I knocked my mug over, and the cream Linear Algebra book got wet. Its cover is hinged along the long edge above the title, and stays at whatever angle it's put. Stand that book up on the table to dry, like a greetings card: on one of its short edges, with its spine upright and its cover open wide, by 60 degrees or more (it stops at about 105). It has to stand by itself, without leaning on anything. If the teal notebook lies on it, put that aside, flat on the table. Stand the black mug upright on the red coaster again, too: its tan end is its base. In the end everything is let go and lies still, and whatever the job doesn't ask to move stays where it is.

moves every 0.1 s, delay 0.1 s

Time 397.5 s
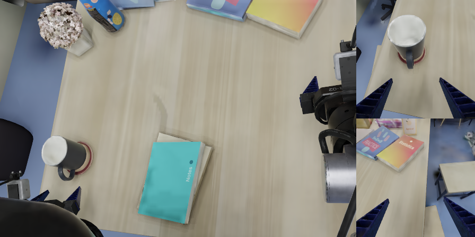C563 R514682323497558581600500504103e511647203 L349695275493575566600504505089e333594190

L535502501483506500492
L524499502490505500500
L524497504493504500491
L529500501489503500491e498516527
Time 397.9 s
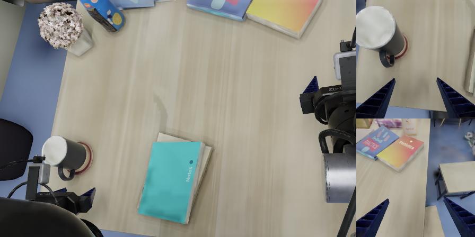C563 R514682323497558581600500504103e511647203 L360696275497587550600505497078e325591210

L535496506490504499495
L534496506489504500491
L536497505488504500491
L534496507490504499500
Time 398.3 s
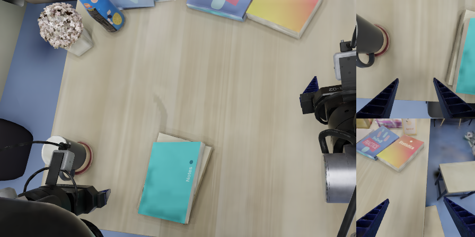C563 R514682323497558581600500504103e511647203 L374696275498594534600505491065e326600222

L534497502490504499492
L533498499490504501493
L534499497490504500500
L532500490491503500500
